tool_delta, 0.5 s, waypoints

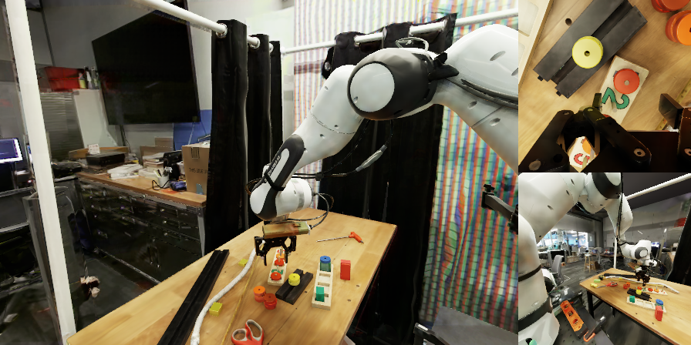R 33 493 766, -2 100 1, -98 -2 -19, 64. Camera 561, -1 22 97, 100 5 0

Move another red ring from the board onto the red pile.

R420464505503501520504
